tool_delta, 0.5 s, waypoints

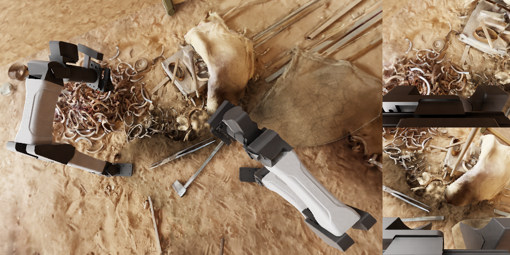R 93 616 92, -32 84 44, 65 -14 75, 74. L -453 602 287, 19 91 37, 89 0 -46, 50. Camera 794, -11 98 15, 99 11 0

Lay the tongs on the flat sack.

R516426512518487461500 L502502488501507497500
